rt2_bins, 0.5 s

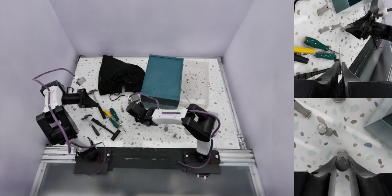R 236 58 49, 62 30 -72, 46 -89 2, 20. L 236 283 181, 33 -83 -46, -43 -56 71, 3. Camera -184 -15 979, 50 2 -87, 2 -100 -1

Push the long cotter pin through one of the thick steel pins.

0 128 127 128 128 128 129 255 128 128 128 128 128 128 255
